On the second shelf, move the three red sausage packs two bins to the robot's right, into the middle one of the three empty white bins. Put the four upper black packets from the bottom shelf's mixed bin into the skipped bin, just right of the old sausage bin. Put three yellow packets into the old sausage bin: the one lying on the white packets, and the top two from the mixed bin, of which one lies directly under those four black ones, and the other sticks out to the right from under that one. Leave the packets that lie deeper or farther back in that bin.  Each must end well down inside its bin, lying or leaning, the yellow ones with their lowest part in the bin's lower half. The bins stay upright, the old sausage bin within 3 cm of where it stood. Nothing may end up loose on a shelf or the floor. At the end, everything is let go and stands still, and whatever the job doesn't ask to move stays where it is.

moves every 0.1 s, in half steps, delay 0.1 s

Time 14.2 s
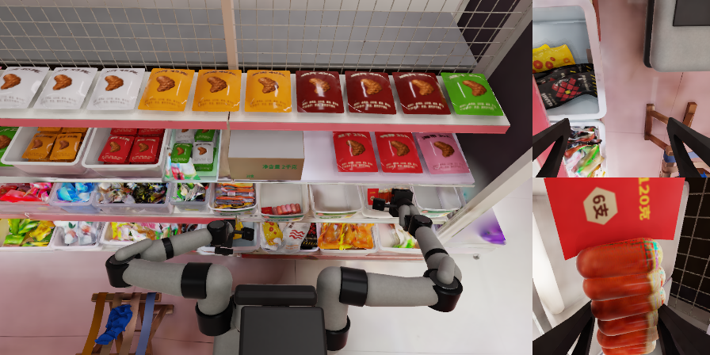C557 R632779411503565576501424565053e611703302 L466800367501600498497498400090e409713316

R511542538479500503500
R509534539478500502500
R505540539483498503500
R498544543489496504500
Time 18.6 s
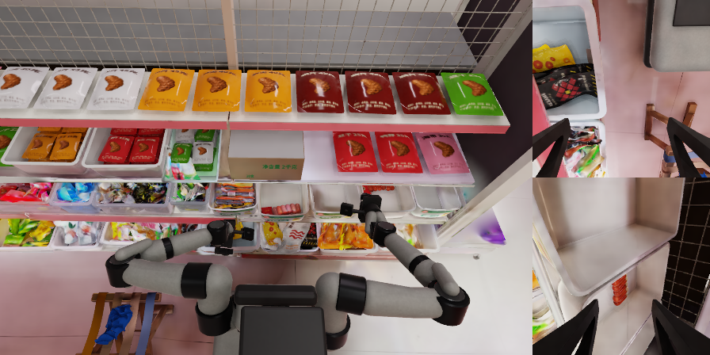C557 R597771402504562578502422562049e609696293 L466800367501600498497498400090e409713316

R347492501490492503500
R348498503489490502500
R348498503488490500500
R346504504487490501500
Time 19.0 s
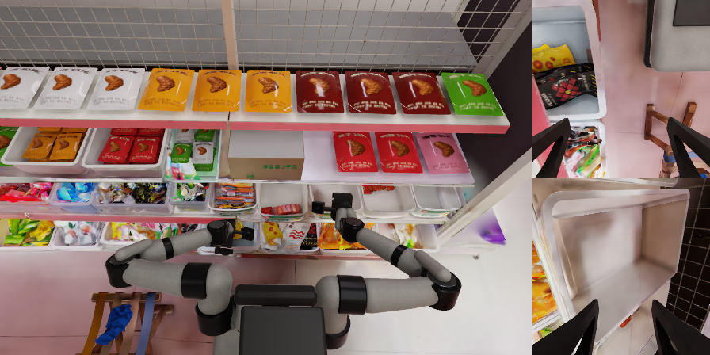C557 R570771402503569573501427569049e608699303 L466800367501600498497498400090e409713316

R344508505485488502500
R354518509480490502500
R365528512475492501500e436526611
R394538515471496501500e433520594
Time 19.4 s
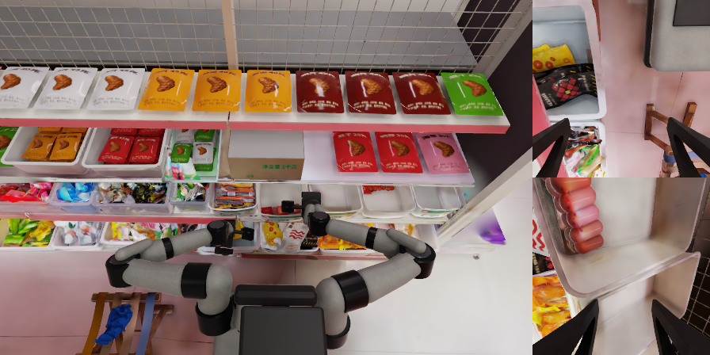C557 R542776403499579562498438579049e601706323 L466800367501600498497498400090e409713316

R413538515469496500500
R442538512468498501500
R460532515468500501500
R472524515468500501514
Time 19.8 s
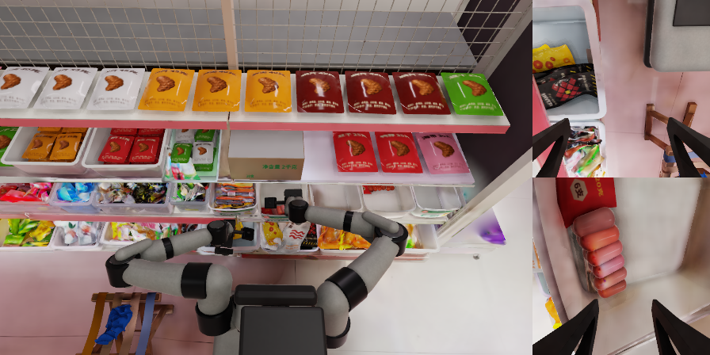C557 R530785404500591541498459591049e590709338 L466800367501600498497498400090e409713316

R482520516472498500514
R483506510487496501509
R488496507
R490494503
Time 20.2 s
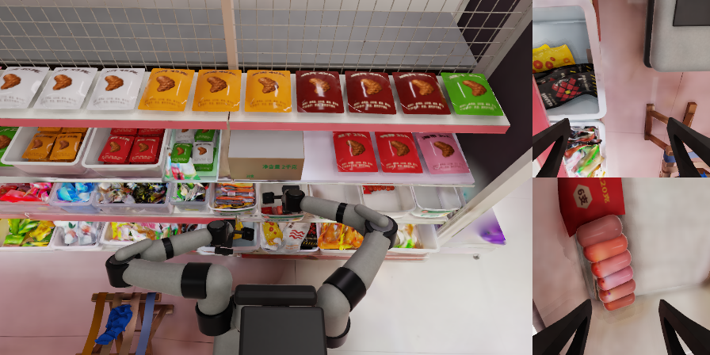C557 R528790406501597525499475597062e584709342 L466800367501600498497498400090e409713316

R489494502
R489494502
R494496501
R497498502
hold
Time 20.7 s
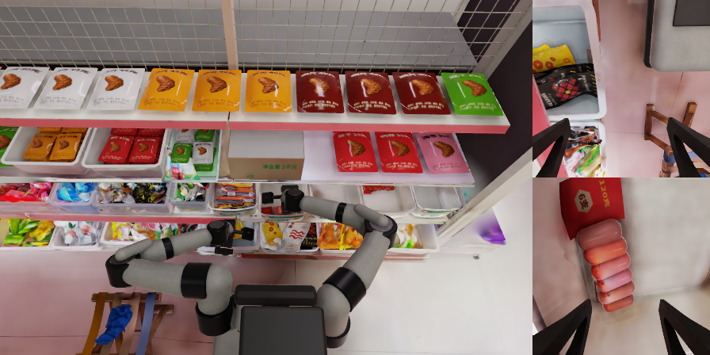C557 R527789406500597526498474597062e584709342 L466800367501600498497498400090e409713316

hold
R496504498493492500500
R496512493486484499500
R502524496483490499500
R508536498482496497500
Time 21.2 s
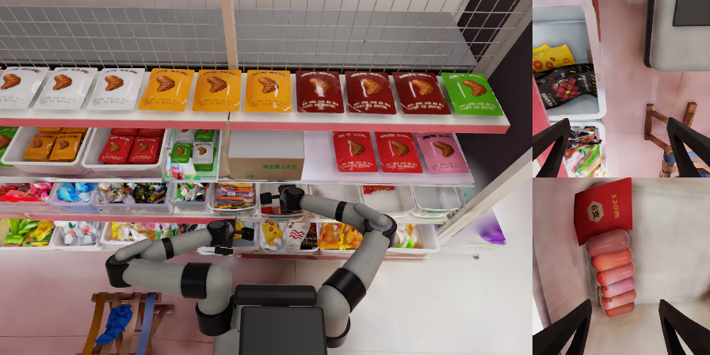C557 R525789406497598521492479597062e584707342 L466800367501600498497498400090e409713316

R503538498485498498500
R500540496485500498500
R502536496485500498500
R503532498485500498500
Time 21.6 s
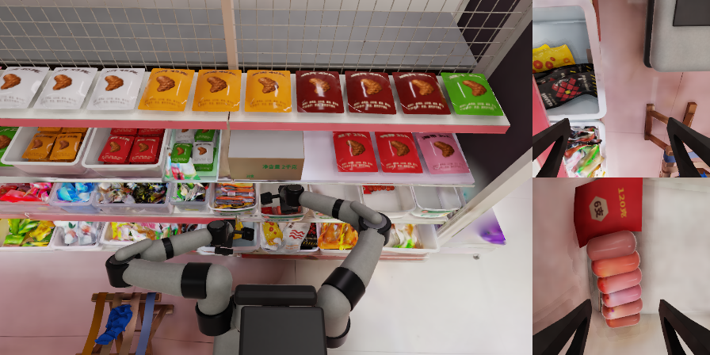C557 R526795406498600509490491599062e580710344 L466800367501600498497498400090e409713316

R503532498489500497500
R503534501
R503534501
R504534500
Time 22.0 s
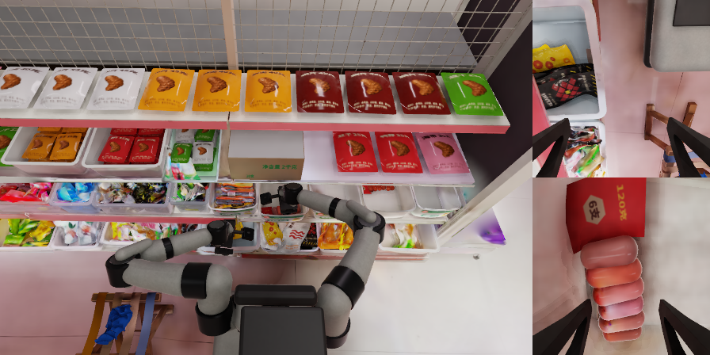C557 R525800407499600504490496599062e578712346 L466800367501600498497498400090e409713316

R505524497
R503514498
R504508500500500500494
R504508500502500499494
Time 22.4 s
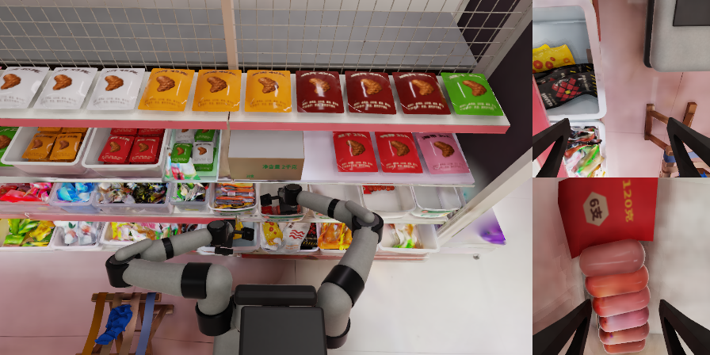C557 R526802407499600503490497599061e578714347 L466800367501600498497498400090e409713316

R504508500502500499488
R504508500500500500488
R505506497500500500488
R502504499500500500488
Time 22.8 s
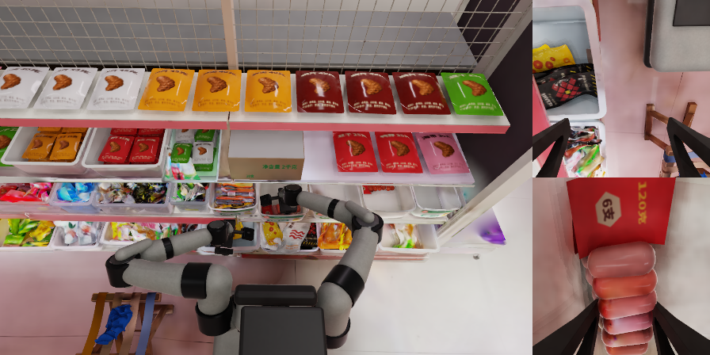C557 R525803407499600503490497599046e578714347 L466800367501600498497498400090e409713316

R502504499500500500488
R502502499500500500488
R501502497500500500488
R502502499500500500494
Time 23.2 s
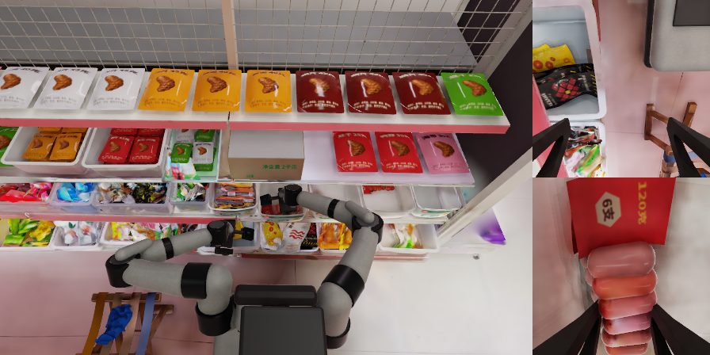C557 R525803407499600504490496599042e578714347 L466800367501600498497498400090e409713316

R503502498500502500494
R503502498500502500494
R502502499499500498504
hold
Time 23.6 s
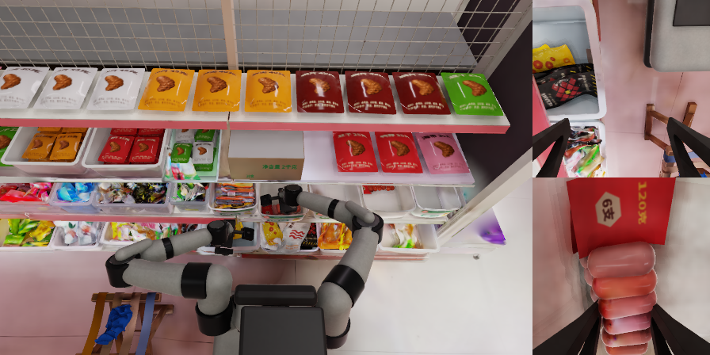C557 R526803407499600504490496599042e578714347 L466800367501600498497498400090e409713316

R500502496
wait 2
R495488508508504502500
R494474518518506503500
R492460521531508505500
R489448521538508505500
R490436511543506505500
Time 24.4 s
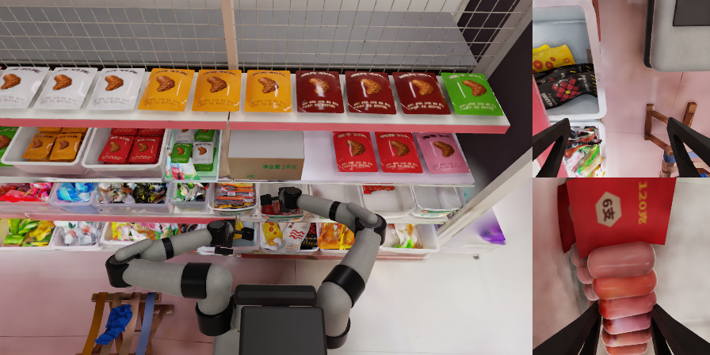C557 R525800409499598518493482598042e580714345 L466800367501600498497498400090e409713316

R495428503544504504500
R504426491540502501500
R511426484538502501500
R525424480531500498500
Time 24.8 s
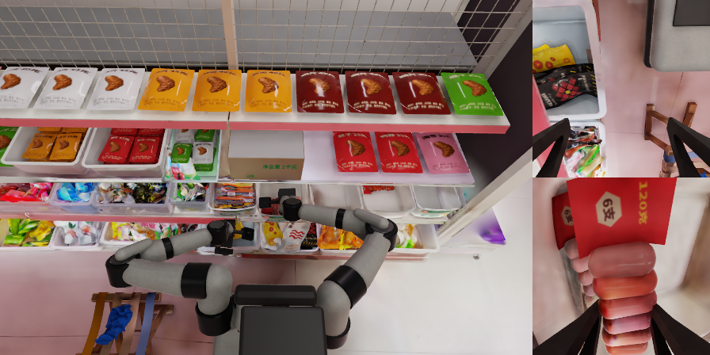C557 R525788407498589545495455589042e587712341 L466800367501600498497498400090e409713316

R538422482527500498500
R562426491521504497500
R576428499520504498500
R603442504518506499500
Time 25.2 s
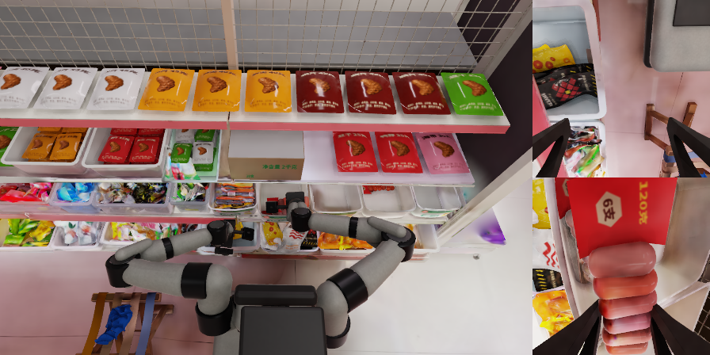C557 R533777401500582557495444582042e595706331 L466800367501600498497498400090e409713316

R619452503517506501500
R635462507515506502500
R641468509514506503500
R642474508514506503500
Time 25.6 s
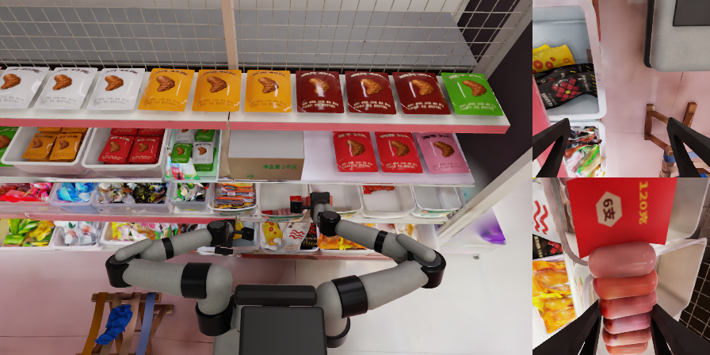C557 R556773400499579562498438578042e605698312 L466800367501600498497498400090e409713316

R647476512515508502500
R649482511513508502500
R645486508513504502500
R644486514513504502500
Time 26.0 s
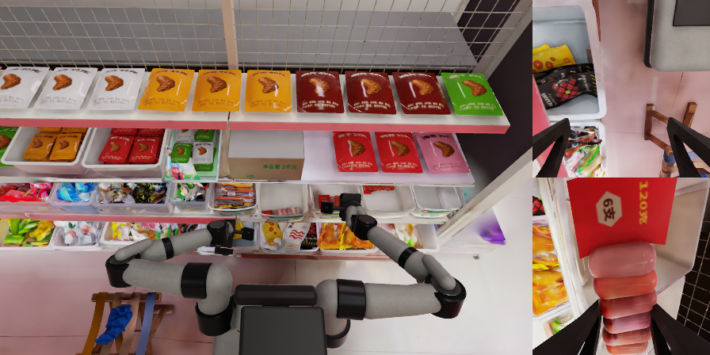C557 R583772400498575567502434575042e608694295 L466800367501600498497498400090e409713316

R644486518514504501500
R634494522513502499500
R625502525511502498500
R605516535508500498500
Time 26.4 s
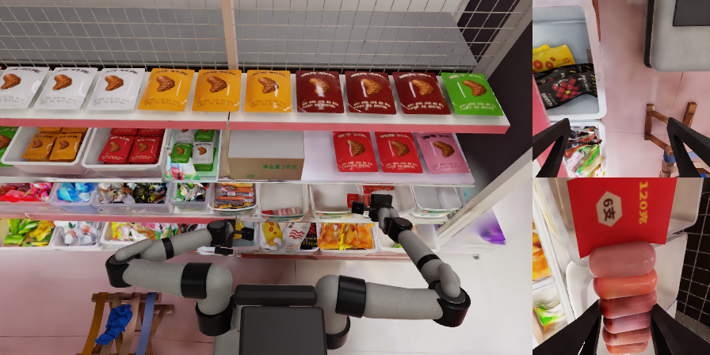C557 R612773402499570571505429570042e609695293 L466800367501600498497498400090e409713316

R589526542510498497500
R555538549503496498500
R544542553498498497500
R528530558492498498500
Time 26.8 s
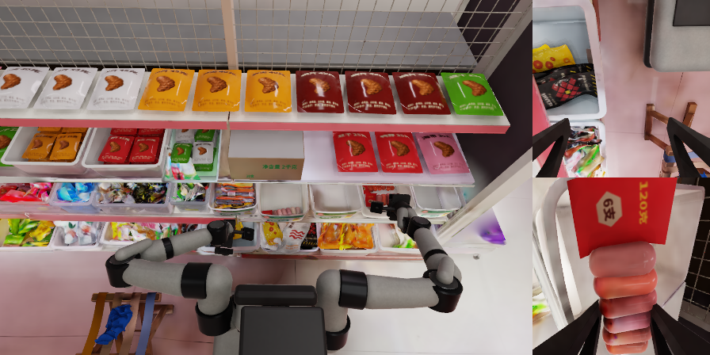C557 R630782408502569572503428569042e610701301 L466800367501600498497498400090e409713316

R520522556488498500500
R512516558488498500500
R509516558488498500500
R500524554489496502500
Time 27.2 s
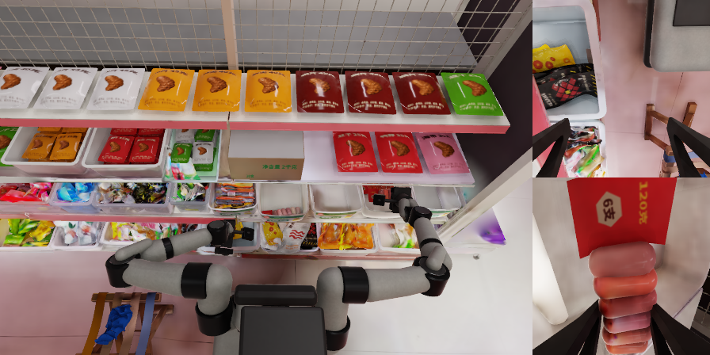C557 R636788417502576565502435576042e610710312 L466800367501600498497498400090e409713316

R492532549489496502500
R490536538485498502500
R488536531482498501500
R492528519484498500500
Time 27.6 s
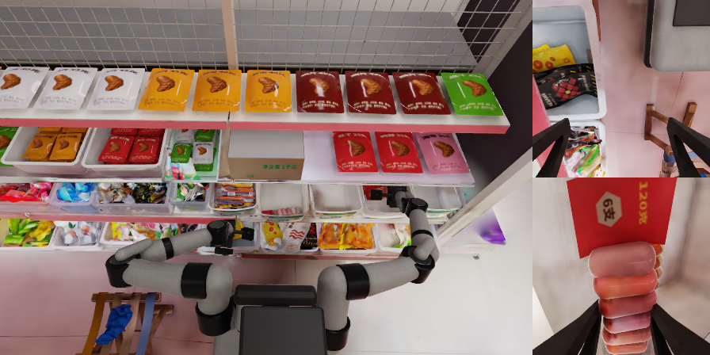C557 R636797424501583556502444583042e607718322 L466800367501600498497498400090e409713316

R495524510485500502500
R496520505485500502500
R499514503487500501500
R497502507494500501515
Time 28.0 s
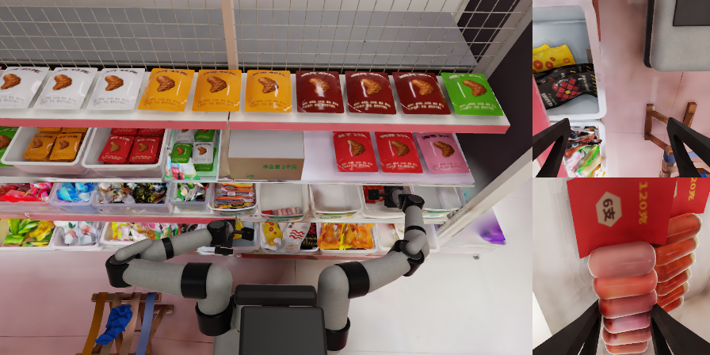C557 R636804424501590544501456590042e604723328 L466800367501600498497498400090e409713316

R497492511501500502515
R499488510503500501510
R498490508
R498490508
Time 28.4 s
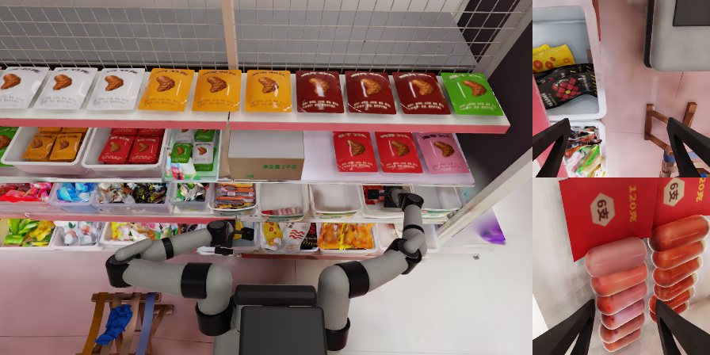C557 R636805424501591542502458591055e603724330 L466800367501600498497498400090e409713316

R498488508
R500490507
R500492504
R499496503
hold
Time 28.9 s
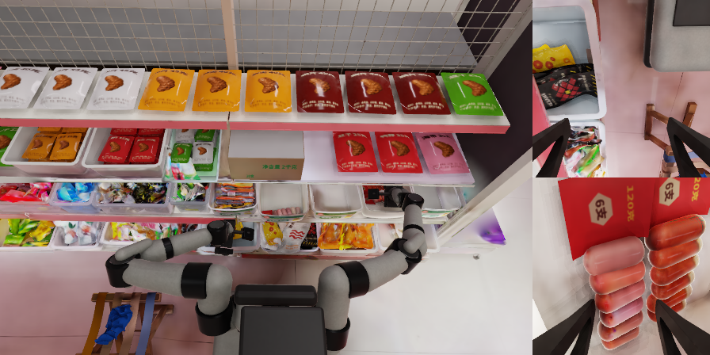C557 R636804424500590543502457590055e603723329 L466800367501600498497498400090e409713316

hold
R500482504510500501500
R501464509519500500500
R503446505527500498500
R510436497529502499500
R509436483527502498500
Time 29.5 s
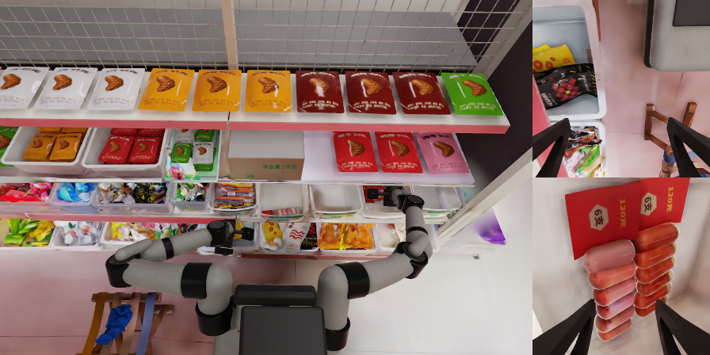C557 R634799425499584553500447584055e606720325 L466800367501600498497498400090e409713316

R508442474520504498500
R501448467518504499495
R495450465521502499495
R491458461522502498494
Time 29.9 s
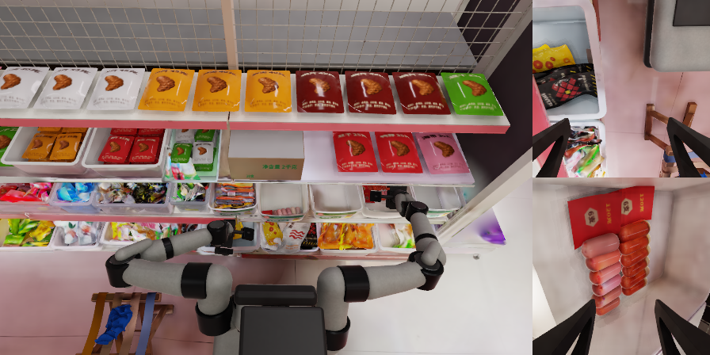C557 R633789420500576565501435576053e609711314 L466800367501600498497498400090e409713316

R488464461525502499500
R472460461523502500500
R465456461521502499500
R434446465516502500500
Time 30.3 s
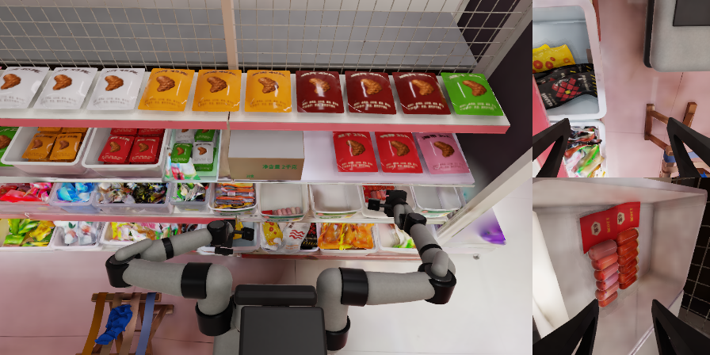C557 R627783412501566575501425566049e611704304 L466800367501600498497498400090e409713316

R416442464512502500500
R393450473505500504500
R392458479499500503500
R383472484494500501500
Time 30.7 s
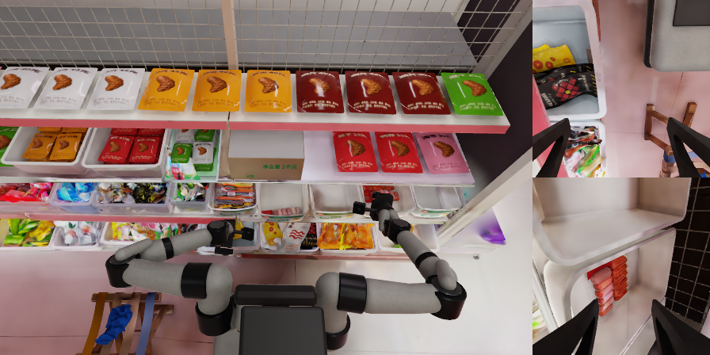C557 R608774406500562578501422562049e609697296 L466800367501600498497498400090e409713316

R377482485491500501500
R371488491489500502500
R357494495486496504500
R355500496485496502500
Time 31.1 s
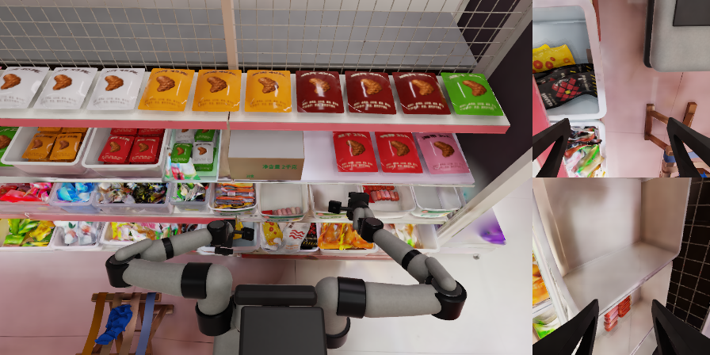C557 R584771403501568574502426568049e608696297 L466800367501600498497498400090e409713316

R357504495484496500500
R356508498484494500500
R357508500484492500500
R364518503481492500500
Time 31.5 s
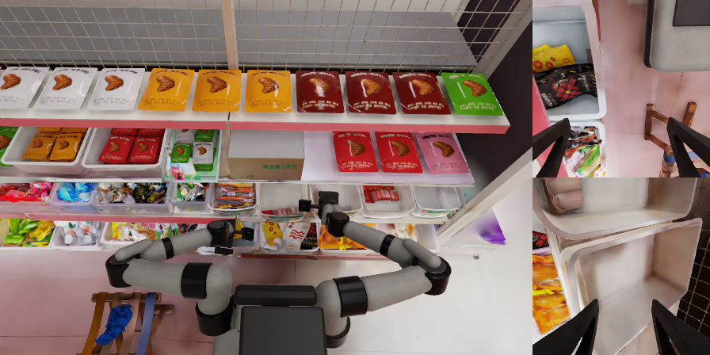C557 R558773402501576565501435576049e605699312 L466800367501600498497498400090e409713316

R368528502477492500500
R392540507474496499500
R412546509472498500500
R437550508468500501500
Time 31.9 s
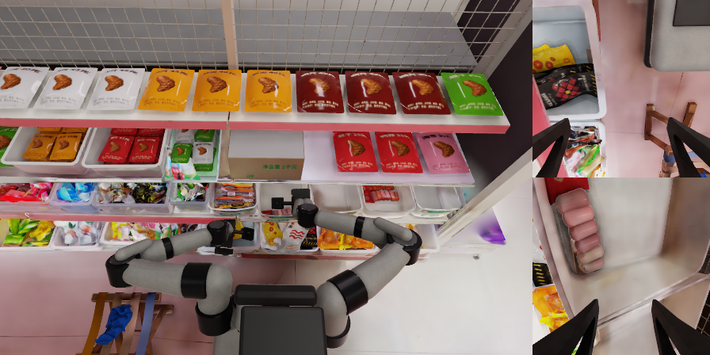C557 R534778404499585552498448585049e595705331 L466800367501600498497498400090e409713316

R456546508465502500500
R477536512469502500510
R487532513472500500510
R493516509484498500507
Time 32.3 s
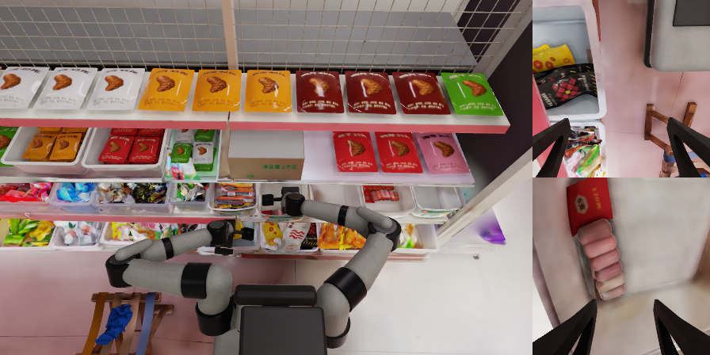C557 R527788405500595530499470595054e586708341 L466800367501600498497498400090e409713316

R496502505
R496496500
hold
hold
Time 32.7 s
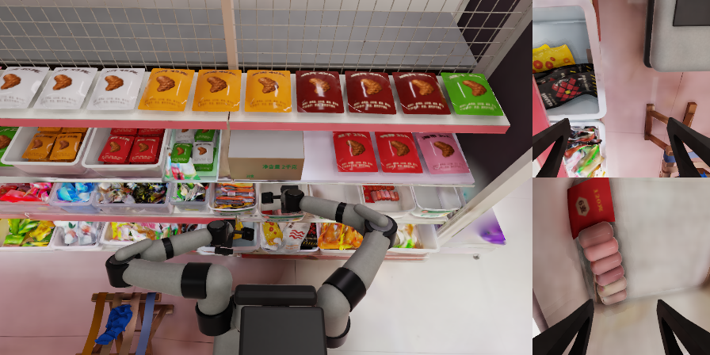C557 R527789406500597526499474597058e584708342 L466800367501600498497498400090e409713316

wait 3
R500506496492492498500
R501514490483484499500
R505522497482490497500
R508528502482496497500
R503536501483498499500
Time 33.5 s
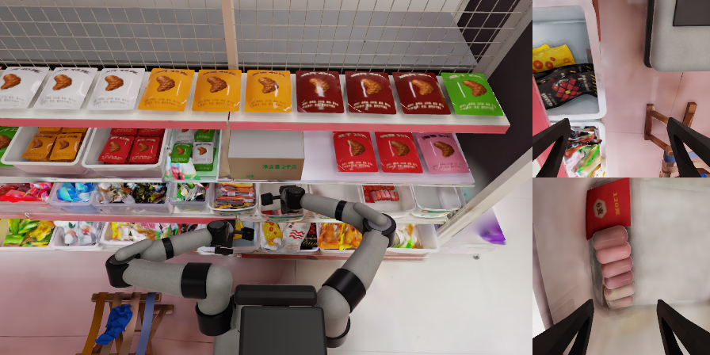C557 R526792405498599515491485599058e582707342 L466800367501600498497498400090e409713316

R502538499483498499500
R502542499483500499500
R503540501485500498500
R499536503492500498500
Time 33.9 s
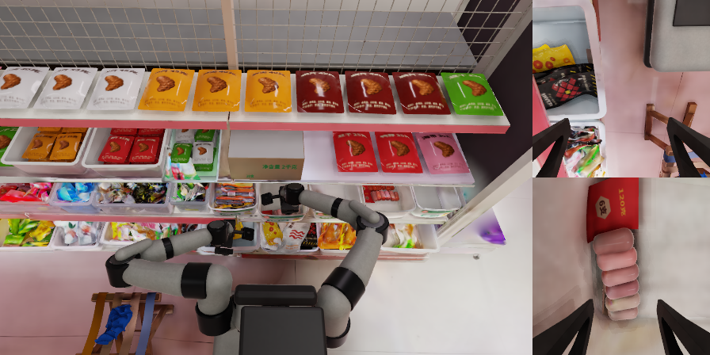C557 R526798405499600503490497599058e579710345 L466800367501600498497498400090e409713316

R500534504
R501534502
R504534502503500501500
R505532504
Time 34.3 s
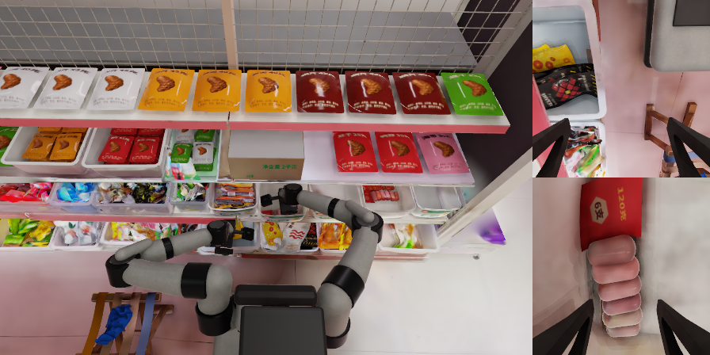C557 R526803406499600501490499599058e577714347 L466800367501600498497498400090e409713316

R504532502
R505526501
R504514500
R501506502500500500494
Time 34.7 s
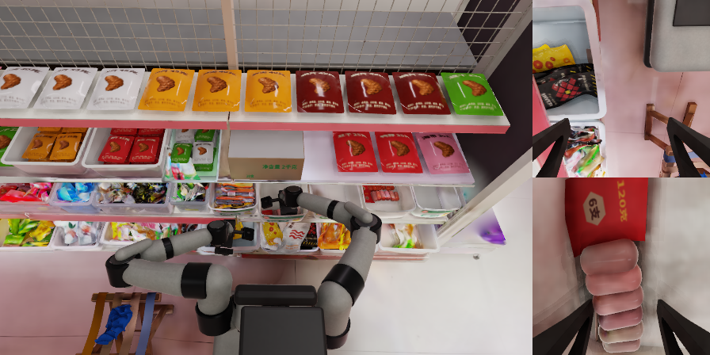C557 R526807406499600501490499599058e577716347 L466800367501600498497498400090e409713316

R501506502500502500494
R503506501502502499488
R503504501502502499488
R503500501500500500488
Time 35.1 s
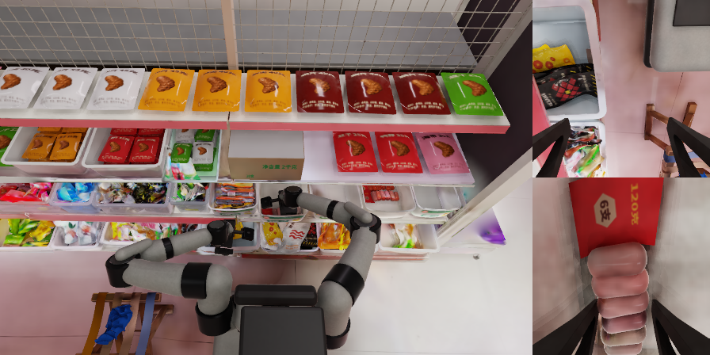C557 R526807406499600501490498599045e577716347 L466800367501600498497498400090e409713316

R503500501499500498488
R502500499499500498488
R503500501500500500488
R502500499500500500488
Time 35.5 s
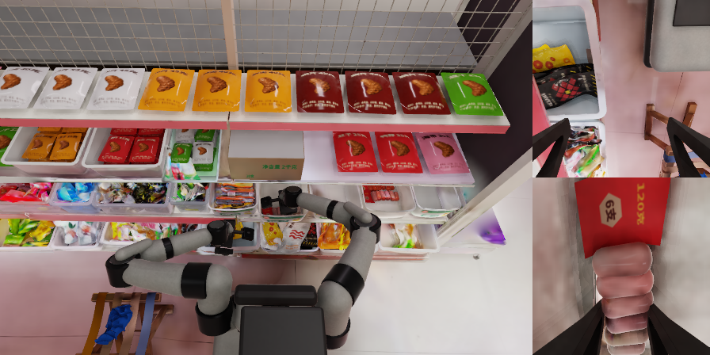C557 R526807407499600502490498599037e577717347 L466800367501600498497498400090e409713316

R502500499500500500494
R499500498500500500494
R496494512507504503494
R494488525513508506504
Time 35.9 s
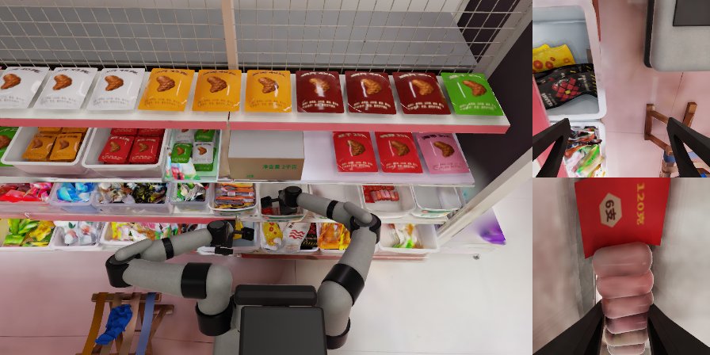C557 R526807407499600502490497599037e577717347 L466800367501600498497498400090e409713316

R494478532523510507500
R490466530528508509500
R488452519530506507500
R491446512531506505500
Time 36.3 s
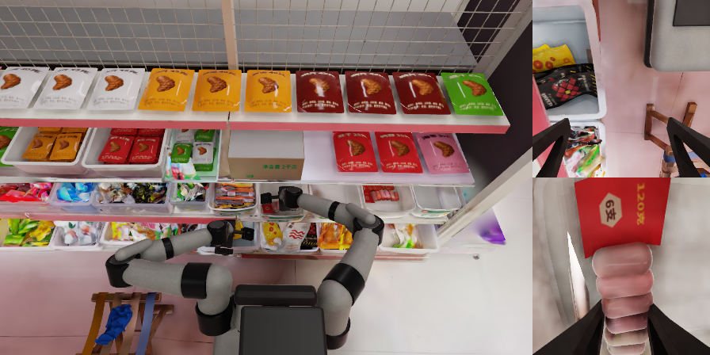C557 R525803412496598519495481598037e580717346 L466800367501600498497498400090e409713316

R495438496532502502500
R498430485533500501500
R509424472534498498500
R519424465533498497500
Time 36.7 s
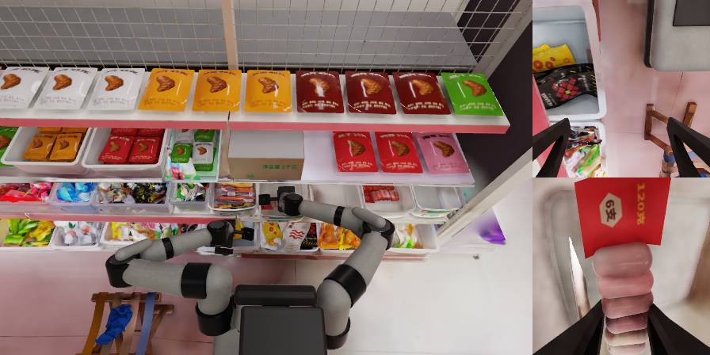C557 R523792410494592540496460592037e585714342 L466800367501600498497498400090e409713316

R533426466527500495500
R543422474523500496500
R566428486521502497500
R582436493520502498500
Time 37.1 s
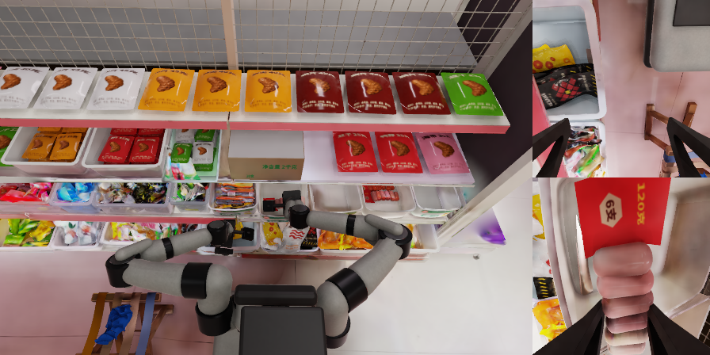C557 R529778402496584554494446584037e594707333 L466800367501600498497498400090e409713316

R611454498516504500500
R629460504515506502500
R647472505515510502500
R650480505515508502500
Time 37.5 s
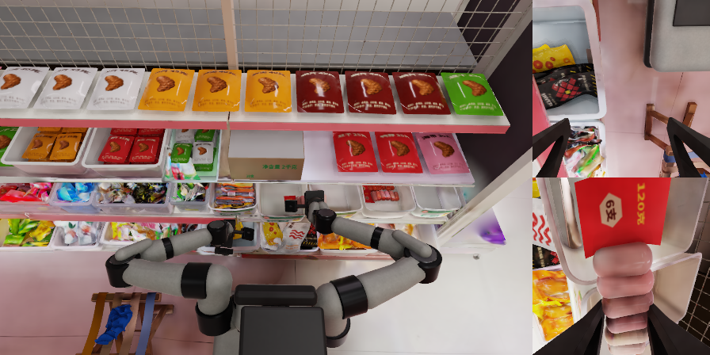C557 R551771401496579561496439579037e603698314 L466800367501600498497498400090e409713316

R650488505514508503500
R657492508513510502500
R656496507511508503500
R649498506511506503500
